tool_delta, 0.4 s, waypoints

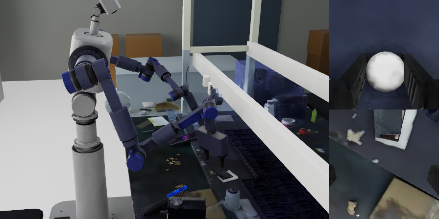R 221 770 1450, 16 98 12, 61 -1 -79, 82. L 237 844 1961, 44 90 6, 13 1 -99, 28. Camera 869, 0 34 94, 100 0 0

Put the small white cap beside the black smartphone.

R501500501500500499499 L499500502500499499515
